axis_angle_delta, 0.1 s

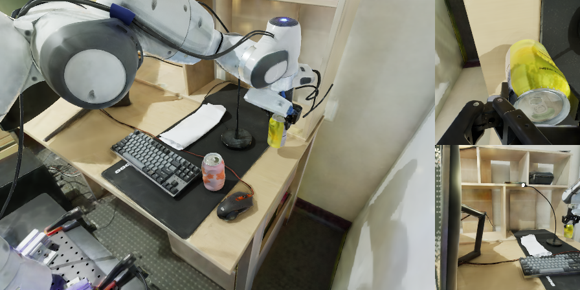R 776 -253 135, 21 -3 -98, 14 99 0, 63. Camera 105 -478 624, 61 44 -65, 58 -81 -1

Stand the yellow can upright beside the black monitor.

position: -2.1 0.9 3.5; rotation: -0.38 0.92 -0.03 0.5; gripper: 6.3
